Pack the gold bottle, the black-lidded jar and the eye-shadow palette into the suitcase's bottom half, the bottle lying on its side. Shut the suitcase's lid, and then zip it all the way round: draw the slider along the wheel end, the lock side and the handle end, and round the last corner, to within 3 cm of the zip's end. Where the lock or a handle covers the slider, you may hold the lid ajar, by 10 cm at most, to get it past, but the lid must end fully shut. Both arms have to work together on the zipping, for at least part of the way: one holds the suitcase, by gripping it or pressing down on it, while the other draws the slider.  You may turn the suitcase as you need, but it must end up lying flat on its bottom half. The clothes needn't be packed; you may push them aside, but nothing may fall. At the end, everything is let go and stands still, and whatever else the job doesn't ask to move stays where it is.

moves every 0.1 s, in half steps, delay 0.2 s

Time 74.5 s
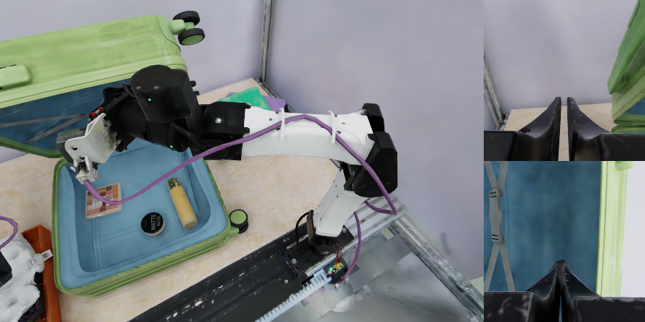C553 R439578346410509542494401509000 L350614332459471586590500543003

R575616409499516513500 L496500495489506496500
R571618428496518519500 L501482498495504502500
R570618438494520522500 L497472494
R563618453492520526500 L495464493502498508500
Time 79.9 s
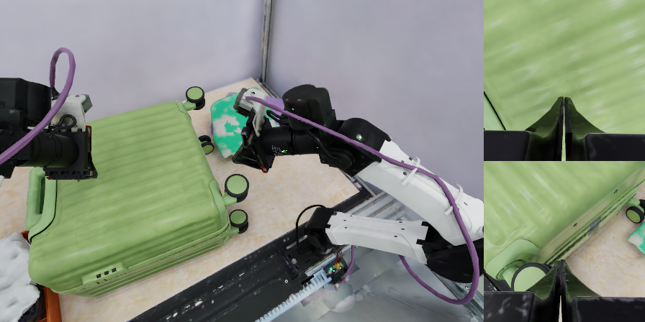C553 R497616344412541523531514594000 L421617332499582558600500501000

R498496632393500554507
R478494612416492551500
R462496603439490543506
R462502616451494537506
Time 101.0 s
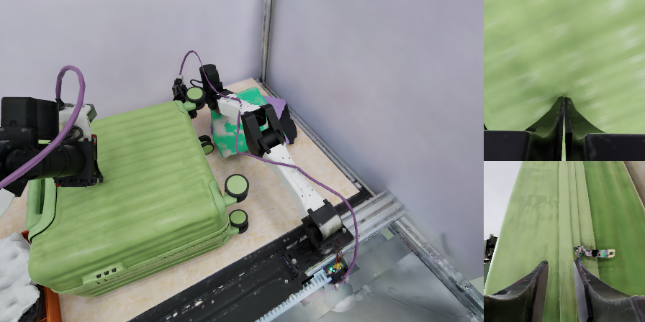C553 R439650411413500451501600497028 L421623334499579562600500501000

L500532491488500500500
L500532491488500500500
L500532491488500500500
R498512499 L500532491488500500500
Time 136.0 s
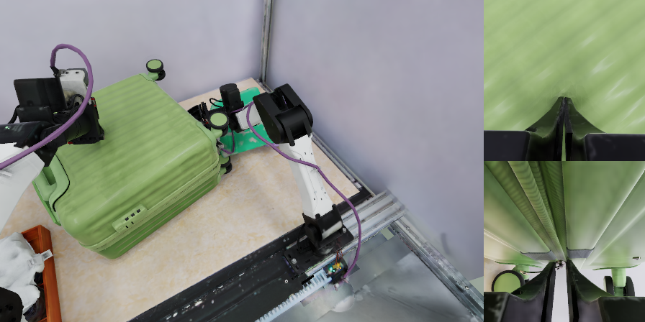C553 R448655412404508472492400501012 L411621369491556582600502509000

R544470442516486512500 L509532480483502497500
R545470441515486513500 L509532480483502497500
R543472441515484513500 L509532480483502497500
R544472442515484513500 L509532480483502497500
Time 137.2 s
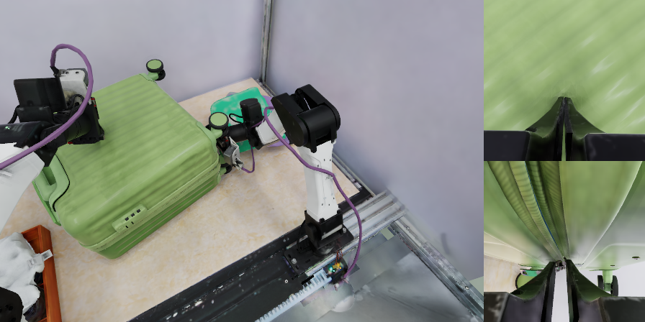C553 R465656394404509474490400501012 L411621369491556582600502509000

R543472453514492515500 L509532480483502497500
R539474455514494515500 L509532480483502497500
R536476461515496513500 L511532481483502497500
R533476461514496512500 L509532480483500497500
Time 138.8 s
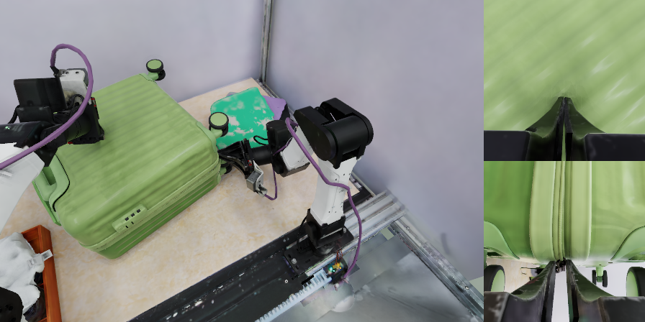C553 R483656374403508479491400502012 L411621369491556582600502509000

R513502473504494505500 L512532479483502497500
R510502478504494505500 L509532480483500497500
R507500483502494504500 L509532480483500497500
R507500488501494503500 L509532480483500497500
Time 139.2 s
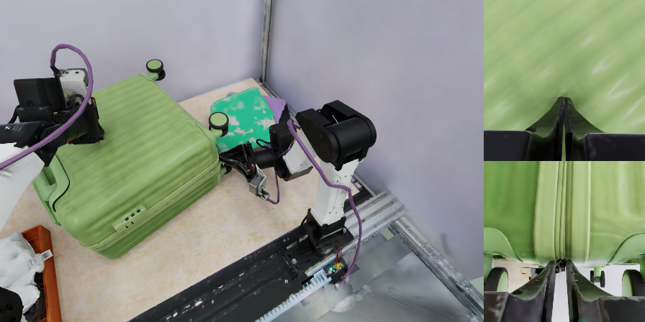C553 R484656371402508479492400501012 L411622369491556582600502509000

R506500490501494503500 L509532480483502497500
R506500490501494503500 L509532480483502497500
R506500490501494503500 L509532480483502497500
R504500489501494503500 L509532480483500497500
R503500490501494503500 L509532480483500497500
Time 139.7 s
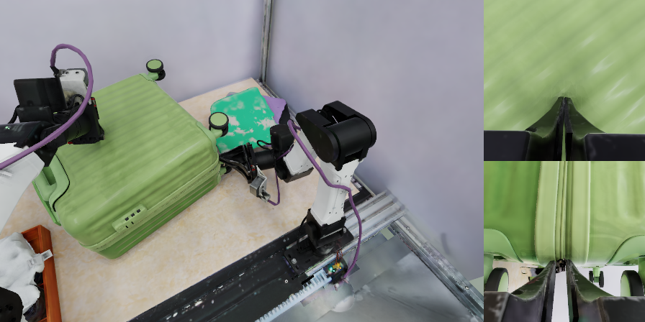C553 R484656370402507479492400500012 L411622369491556582600502509000

R505500491501494503500 L509532480483502497500
R504500493 L509532480483502497500
R502500497 L509532480483502497500
L511532481483500497500
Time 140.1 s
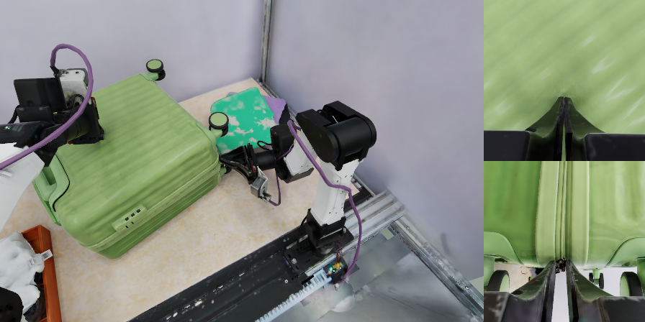C553 R485656369403507478493400501012 L411621369492556582600502509000

L511532481483500497500
L509532480483500497500
R502500501502498501514 L509532480483502497500
R502500501502500501510 L509532480483502497500
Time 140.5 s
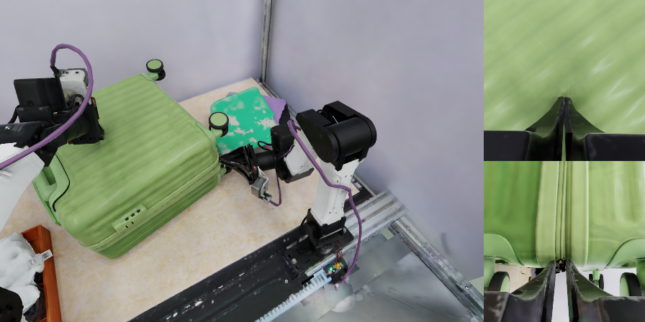C553 R485656369403506477493400501012 L411621369492556582600502509000

R499500502502500501508 L509532480483502497500
R492498502 L509532480483500497500
R489496503506500501500 L509532480483500497500
R491496504 L509532480483500497500
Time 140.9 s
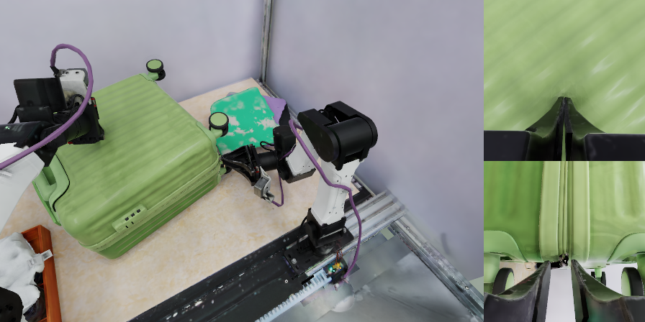C553 R487656369403506477493400503023 L411621369492556582600502509000

R488496514 L509532480483502497500
R487496527 L509532480483502497500
R484496539 L509532480483502497500
R482494547 L509532480483500497500
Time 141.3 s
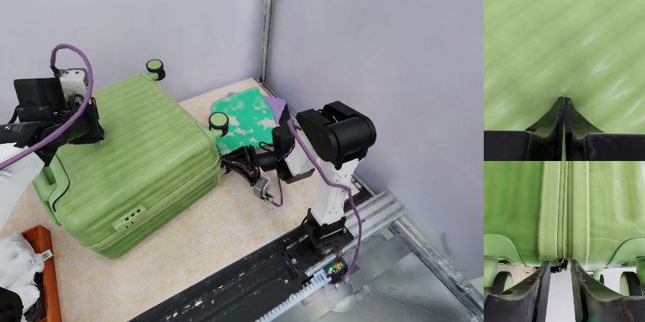C553 R486656369403506476494400502023 L411621369492556582600502509000

R488496537503502499494 L509532480483500497500
R493500524499502497494 L509532480483500497500
R497502514499502497489 L509532480483502497500
R499502511498502499491 L509532480483502497500
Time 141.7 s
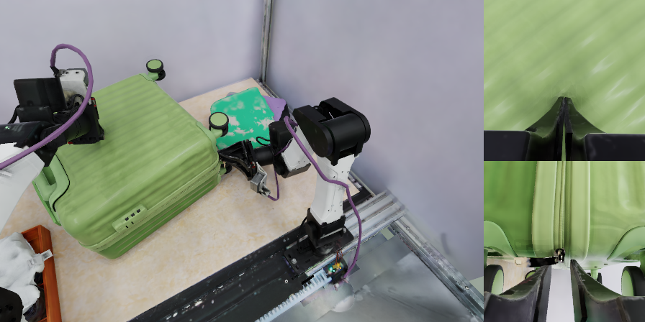C553 R484656373403506476494400499019 L411621369492556582600502509000

R499498511500502500492 L509532480483502497500
R499496511 L509532480483500497500
R499496511 L509532480483500497500
R500496509 L509532480483500497500
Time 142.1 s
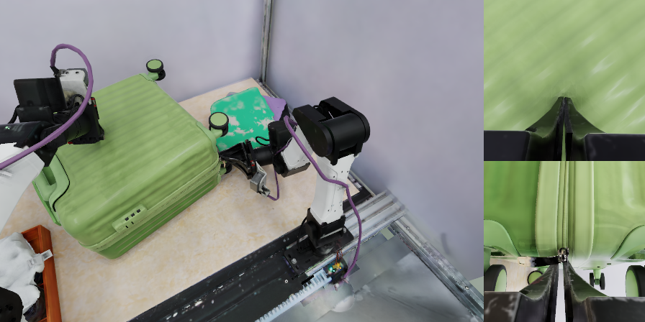C553 R483657374403506476494400500005 L411621369492556582600502509000

R501498507 L509532480483502497500
L509532480483502497500
R503498499500502500500 L509532480483502497500
R505496496 L509532480483500497500
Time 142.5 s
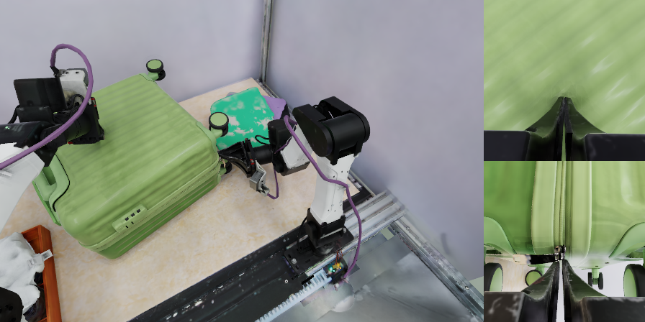C553 R483656374403506476494400500005 L411621369492556582600502509000

R507494492503502499500 L509532480483500497500
R509496489 L509532480483500497500
R510496487 L509532480483502497500
R512496484504504500500 L509532480483502497500
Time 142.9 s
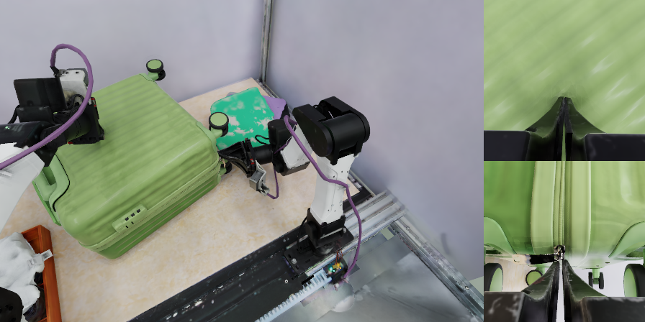C553 R483656374403506476494400501005 L411621369492556582600502509000

R512500479 L509532480483502497500
R513500477 L511532481483500497500
R511496481 L509532480483500497500
R510496478 L509532480483500497500
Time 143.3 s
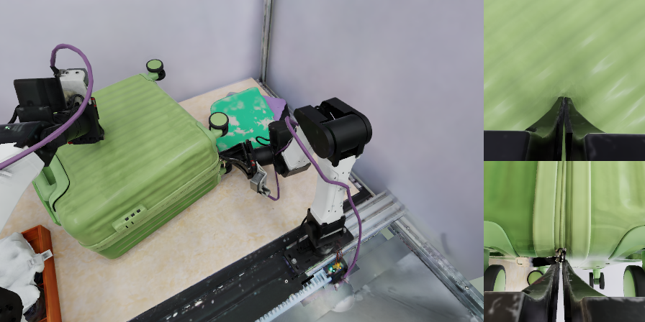C553 R484656373403506477494400500005 L411621369492556582600502509000

R509494475 L509532480483502497500
R510494471 L509532480483502497500
R510494466502496501500 L509532480483502497500
R510494462 L509532480483500497500
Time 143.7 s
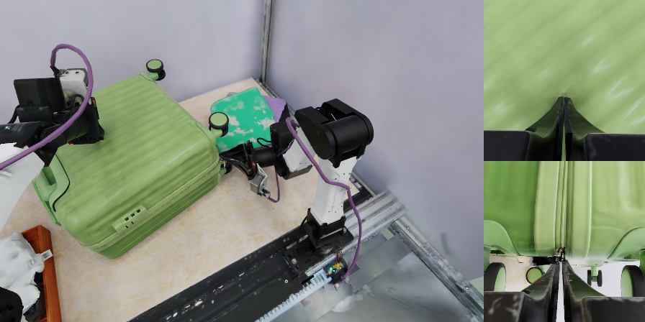C553 R485656373402507479493400499005 L411622369492556582600502509000

R510496458501492503500 L509532480483500497500
R509496452501492503500 L509532480483500497500
R506496448501490503500 L509532480483502497500
R503498446499488502500 L509532480483502497500
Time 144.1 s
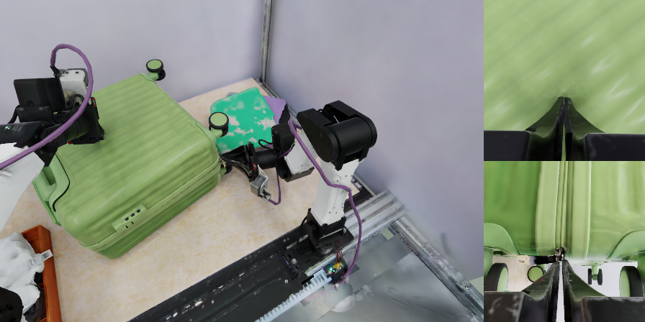C553 R485656371402507480493400499005 L411622369492556582600502509000

R499498444497488501500 L509532480483502497500
R496500442497486501500 L509532480483500497500
R492500440497484501500 L509532480483500497500
R491502439496482500500 L509532480483500497500
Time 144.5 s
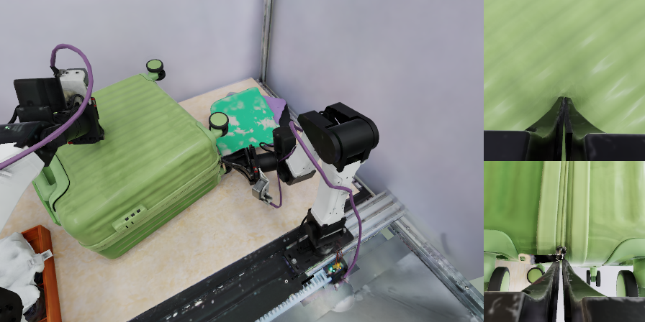C553 R486656368402507480493400498004 L411622369492556582600502509000

R488504440496482500500 L509532480483502497500
R486504439496482500500 L509532480483502497500
R485506441496480500500 L509532480483502497500
R486506444496482500500 L509532480483500497500
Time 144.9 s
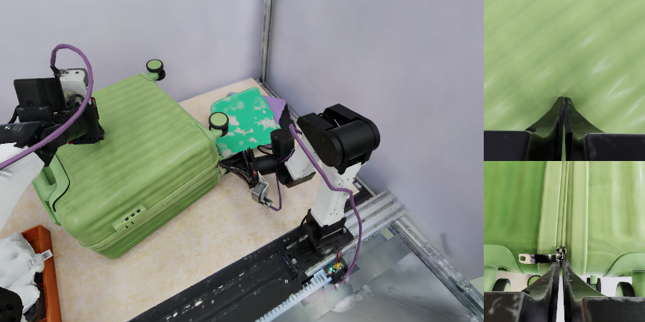C553 R484656365403507476493400499004 L411622369492556582600502509000

R485506445496480500505 L509532480483500497500
R485508445494480499505 L509532480483500497500
R480506442496478500500 L509532480483502497500
R474506437496474500500 L509532480483500497500
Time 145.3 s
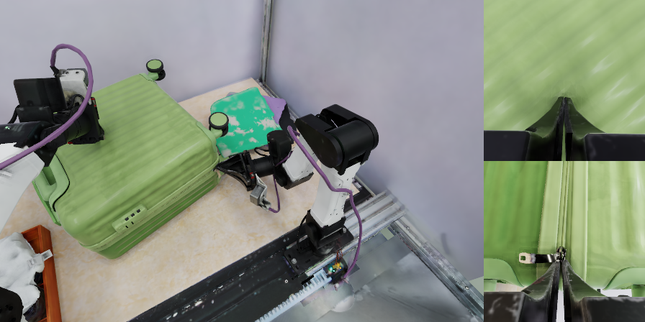C553 R483656362404507473493400498005 L411622369492556582600502509000

R473504439496474500500 L511532481484500496500
R474502441497474501500 L515532481484502496500
R479502449496476502500 L517532482484502496500
R485502454496480502500 L518534485484502496500
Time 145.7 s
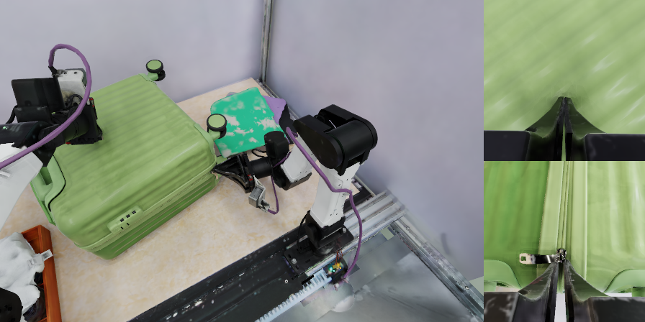C553 R481656360405507470493400498007 L410621368491556582600502510000

R487502458497482501500 L518532485486502497500
R489502459496482500500 L518532485486502497500
R489502459496482500500 L518532485486502497500
R489500459496482500500 L518532485486502497500
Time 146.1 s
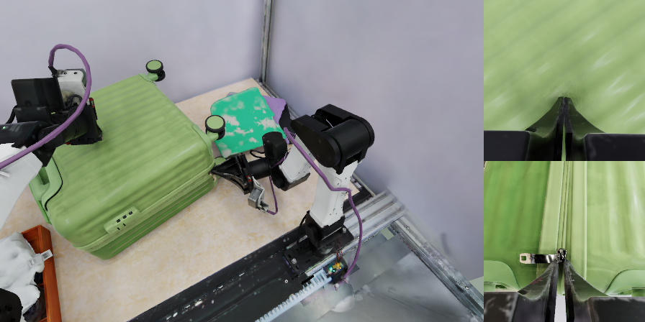C553 R480656359405507468494400497008 L410622368491557582600502510000

R489500459496482500500 L518532485486502497500
R489500459496482500500 L518532485486502497500
R489500459496482500500 L518532485486502497500
R489500459496482500500 L518532485486502497500
R489500459496482500500 L518532485486502497500
R489500459496482500500 L518532485486502497500
R489500459496482500500 L518532485486502497500
R500500500500500500500 L518532485486502497500
L518532485486502497500
L518532485486502497500
L518532485486502497500
L518532485486502497500
L518532485486502497500
L518532485486502497500
L518532485486502497500
L518532485486502497500
R502502497 L518532485486502497500
R504502498 L518532485486502497500
R508502498 L518532485486502497500
R514502496497500498500 L518532485486502497500
R516500495 L518532485486502497500
R521500496 L518532485486502497500
R521498496 L518532485486502497500
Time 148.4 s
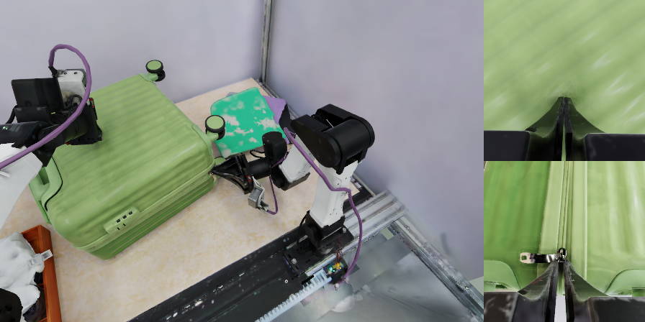C553 R480656359406507468493400498008 L410622368491557582600502510000

R520496493 L518532485486502497500
R516494493 L518532485486502497500
R513492494504498505500 L518532485486502497500
R507490492506498506500 L518532485486502497500
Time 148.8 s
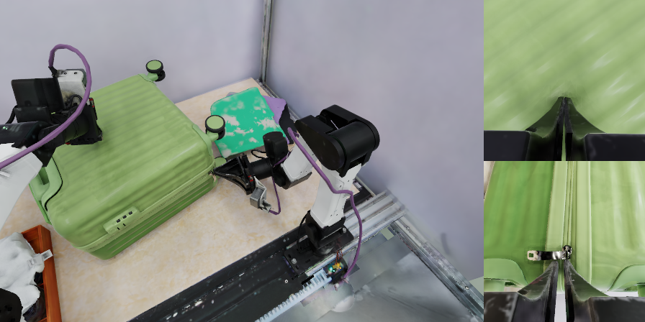C553 R481657358406508468491400501008 L410622368491556582600502510000

R504488493506498506500 L518532485486502497500
R501488489506496506500 L518532485486502497500
R501492487502496504500 L518532485486502497500
R498496483502496504500 L518532485486502497500
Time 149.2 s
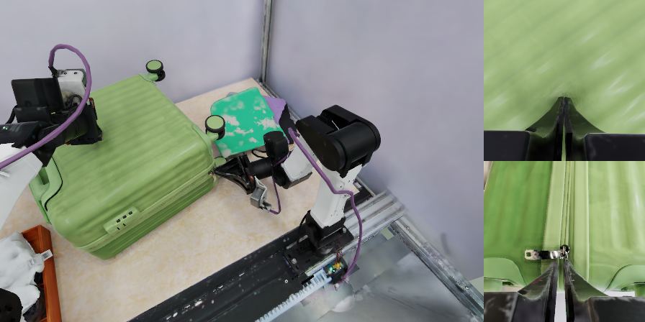C553 R481657359406508468492400500008 L410622368491556582600502510000

R497496480502494504500 L518532485486502497500
R497498480 L518532485486502497500
R497500480 L518532485486502497500
R494502474501494503500 L518532485486502497500
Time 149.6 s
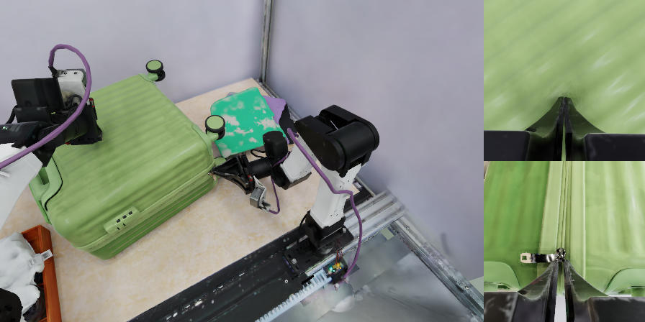C553 R481656358406507467493400500008 L410622368491556582600502510000

R492506470499492502500 L518532485486502497500
R489506466500490500500 L518532485486502497500
R486506464500488500500 L518532485486502497500
R480506459500486500500 L518532485486502497500
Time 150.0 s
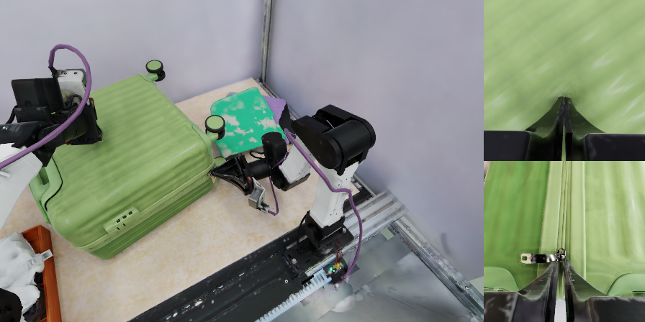C553 R480656357406507466493400500008 L410622368491556582600502510000

R476504454500482500500 L518532485486502497500
R474504453499482502500 L520532486485502494500
R476502457499482502500 L520534486485502494500
R482502467499486502500 L520532486485502494500
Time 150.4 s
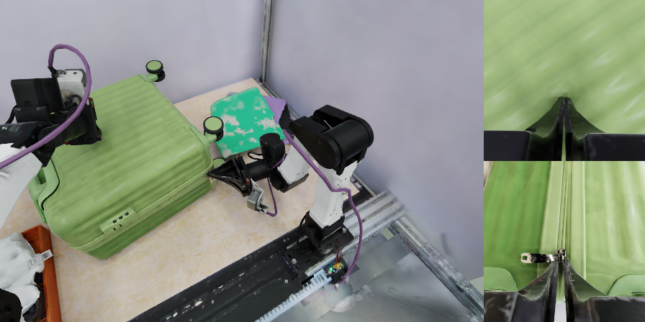C553 R478656355407507464493400499008 L409621368490557582599503510000

R486502472498488499500 L521532487487502495500
R492502474498490499500 L520532486487502495500
R501504482498492499500 L520532486487502495500
R502502485498494499500 L519532488487502495500
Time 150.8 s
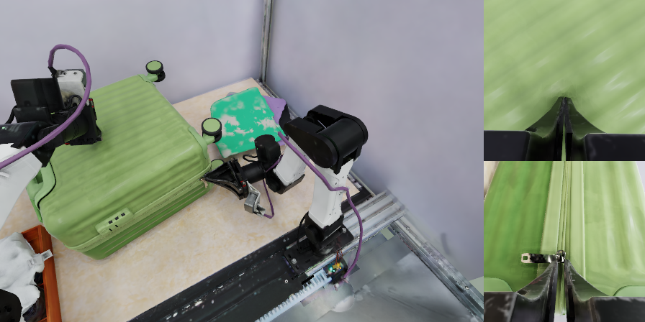C553 R475656352409506460494400498008 L409622368490557582599503510000

R502502485497494501500 L519532488487502495500
R503502486497494501500 L519532488487502495500
R503502486 L519532488487502495500
R502502488 L519532488487502495500
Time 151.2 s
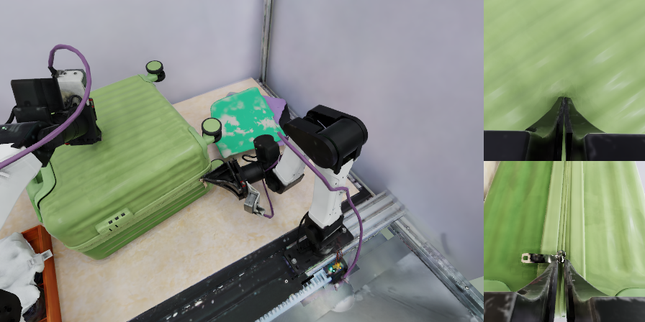C553 R475656352409506459494400498008 L409622368490557582599503510000

R504502489 L519532488487502495500
R504502489 L519532488487502495500
R504502489 L519532488487502495500
R504502489 L519532488487502495500
R502502497 L519532488487502495500
R501502510 L519532488487502495500
R499500518503508499500 L519532488487502495500
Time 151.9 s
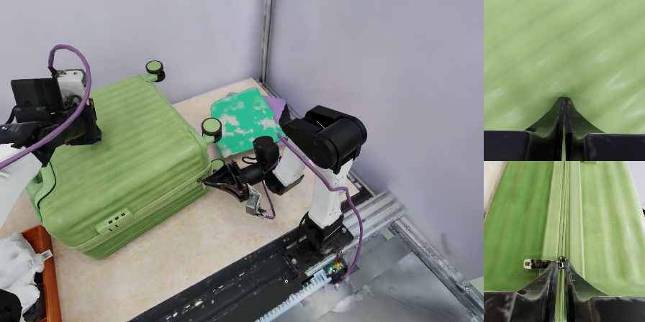C553 R475656348411505454494400500008 L409622368490557582599503510000

R498498520504510500500 L519532488487502495500
R498498520504510500500 L519532488487502495500
R499500511504508500500 L522518485487502495500
R502500501504508500500 L525504484487502495500
R511500501504508500500 L541474464487502495500
R520500505503506499500 L558444446487502495500
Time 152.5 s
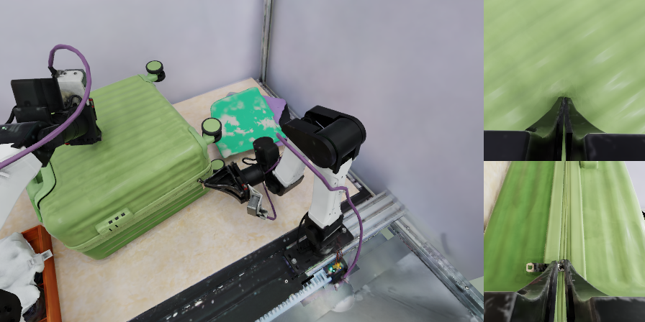C553 R476656348412505454494400500008 L410621368490557582599503510000

R526496515504504500500 L579440414493502496500
R531490522505504503500 L590438386
R524490514505500503500 L592436366509496500500
R512492502504494505500 L587430363515492502500
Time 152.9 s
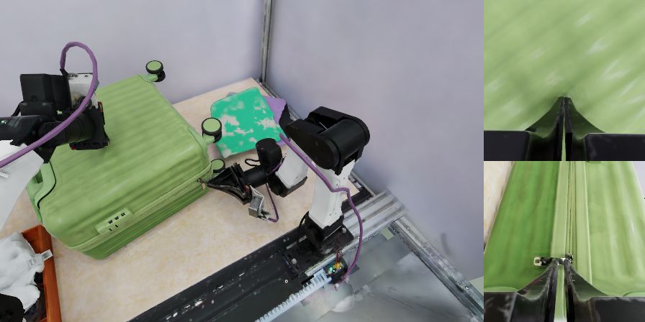C553 R478658349410507457492400501008 L419622359495567574600501505000

R503492495504492505500 L580424380524488502500
R498486495506492506500 L571420395531484502500
R498482499508494507500 L556452417541476500500
R497480501508494507500 L543484437551468499500
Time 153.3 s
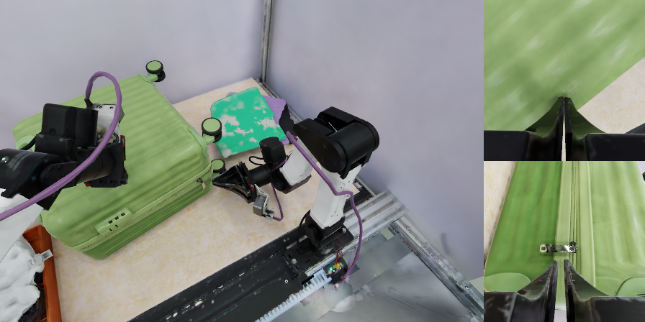C553 R481659350409507459491400503008 L437623333500574567600502498000

R497480501508496507500 L511534485558460499500
R498486499504496505500 L492550539570454494500
R500494500 L476526590575456490500
L476492615578462484500
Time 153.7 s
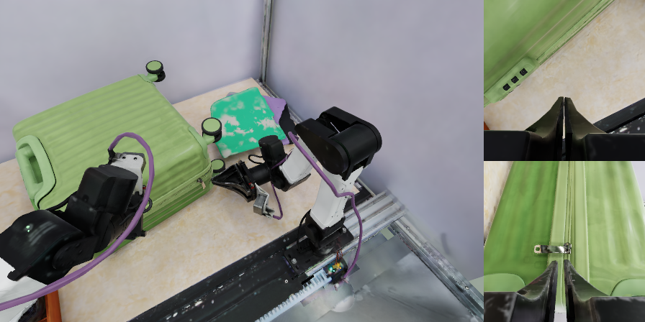C553 R481657350410506457493400500008 L444636313492574567599511500000

L481434627575470481500
L481408627569476479500
L481398618558482482500
L482402609551488487500
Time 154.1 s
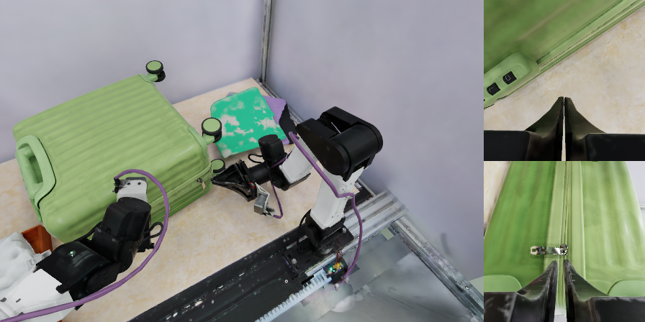C553 R481656350410506456494400499008 L440652317483566573599512512000

L486408602545492489500
L488406601543494490500
L486400605544494491500
L478394607545490493500
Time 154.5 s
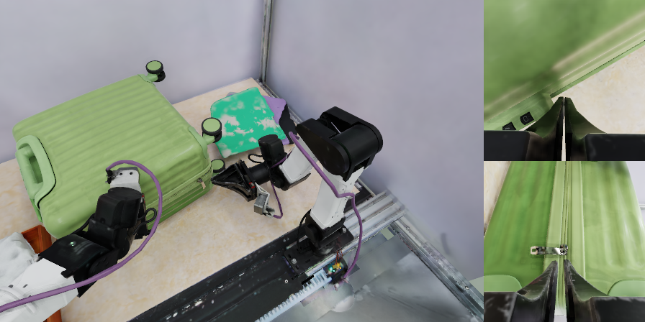C553 R481656350410506456494400499008 L436653324482563576598508516000

L470390609547488494500
L461386618550484496500
L458378614554482498500
L459374608557480500500
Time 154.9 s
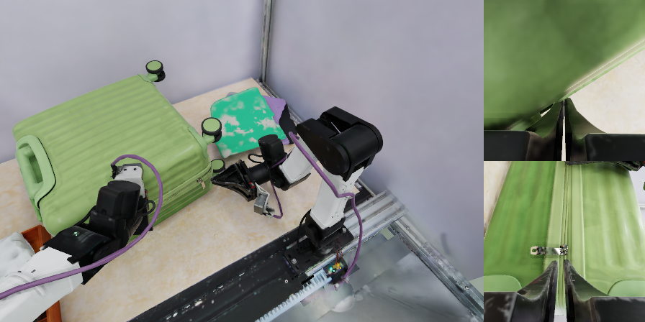C553 R481656350410506456494400499008 L438655326488567573599505511000

R497502505500504500500 L474370591557480500500
R493500512 L487370575557480500500
R488502521500510500500 L504366553558480499500
R486504529499512497500 L523364532558480499500
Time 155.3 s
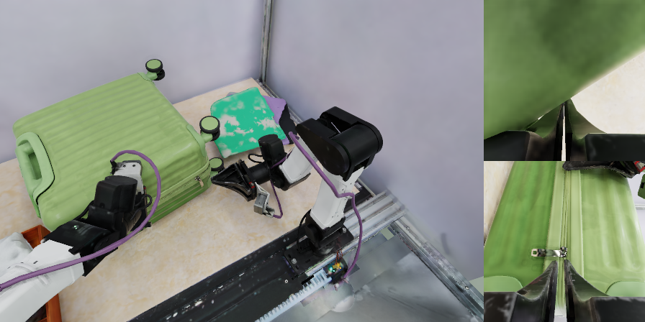C553 R480656350410505456495400499008 L436656328489568572599505511000

R484502532499514497500 L525324525548484497500
R483498530501514498500 L523296520533490491500
R486498524501512498500 L497272530516494488500
R490502517501510498500 L483258538508496486500
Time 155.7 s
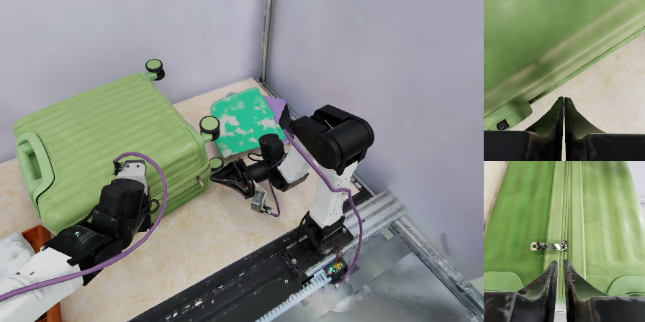C553 R479656353409505459494400499008 L440649327487564576599508511000

R492502509499506497500 L438320557504494489500
R493502508 L394386573499490493500
R493504505 L364440586501486498500
R493504505 L360446600509488500500
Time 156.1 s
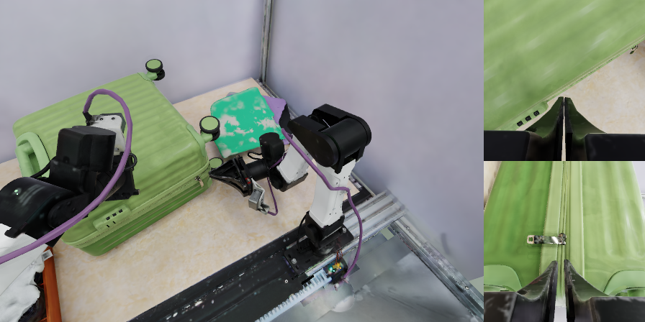C553 R478656355408505461495400499008 L437621332490566575599502512000

R496504502 L367428617522492501500
R496504502 L363418624528492504500
L372436616528494507500
L384454602528496507500
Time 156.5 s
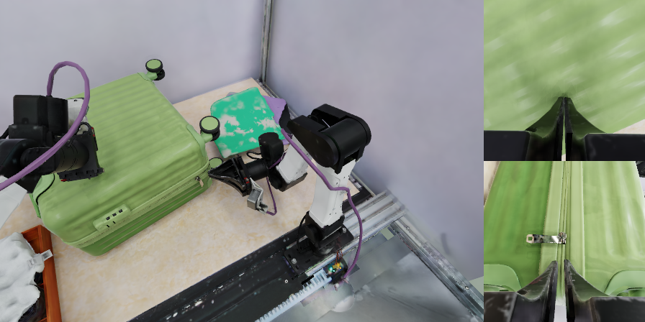C553 R478656355407506463494400499008 L415623341485575565598501521000

L413478577529500510500
L423500567528498511500
L433512561524498514500
L440524553520496514500
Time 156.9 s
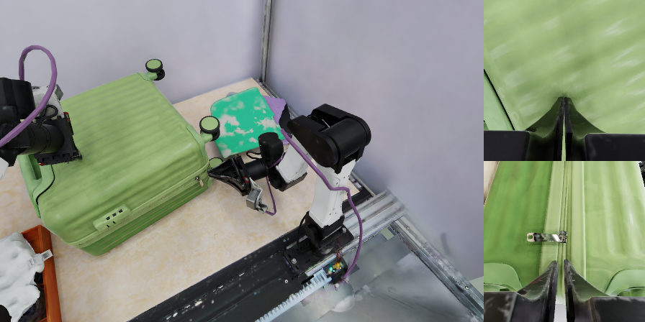C553 R478656356407506463493400499008 L402623350487574566597497523000

L448524544513494514500
L455526534506494513500
L460526526502492513500
L462526522499492511500
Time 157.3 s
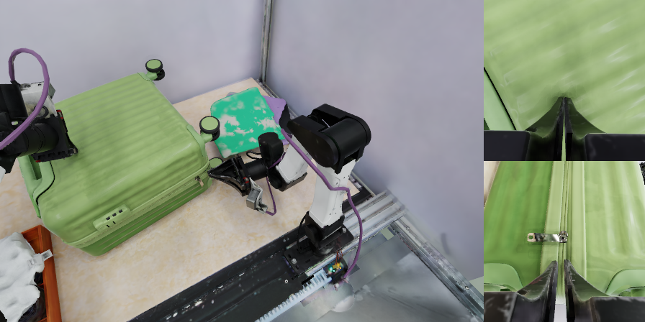C553 R478656356407507463493400500008 L399622354487566574598496521000

L463526520499492511500
L463526520499492511500
L463526520499492511500
L463526520499492511500
L463526520499492511500
L463526520500492509500
L463526520500490509500
L463526520499490511500
L463526520499490511500
L500500500500500500500
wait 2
L495500502
L495500502
L495500502
L495500502
L495500502
L495500502
R493500492502502501500 L495504502502498501504
R488500484 L495508502
R483500490 L493512501
